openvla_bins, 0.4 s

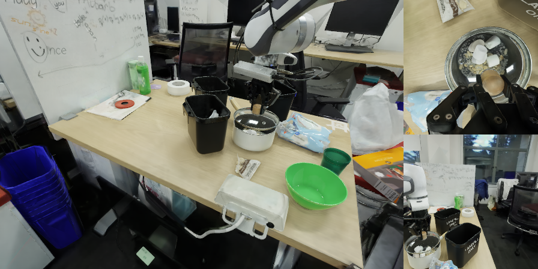R 207 -93 763, -1 82 57, -69 -42 59, 37. Camera 484, 2 -83 -56

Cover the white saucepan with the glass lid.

128 128 128 127 128 129 1
